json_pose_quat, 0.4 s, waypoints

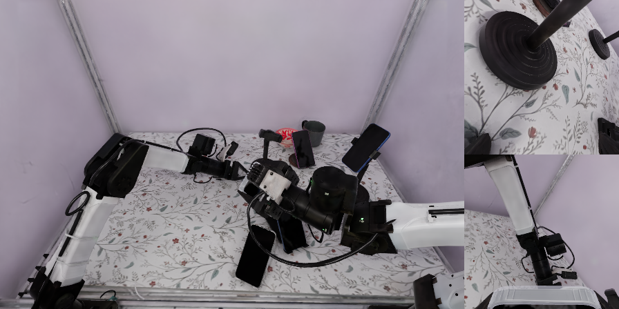R 209 -25 274, 64 76 -9, 67 -51 54, 76. L 451 -5 43, 16 -86 -49, -62 -47 63, 94. Camera -174 4 668, 76 3 -64, 2 -100 -2
{"right": {"position": [0.209, -0.025, 0.274], "rotation": [0.101, -0.556, -0.485, -0.668], "gripper": 0.076}, "left": {"position": [0.451, -0.005, 0.043], "rotation": [0.451, 0.825, -0.249, 0.232], "gripper": 0.094}}

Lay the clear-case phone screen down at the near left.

{"right": {"rotation": [0.101, -0.555, -0.484, -0.669], "gripper": 0.060}, "left": {"position": [0.397, 0.002, 0.112], "rotation": [0.493, 0.864, -0.106, 0.019]}}
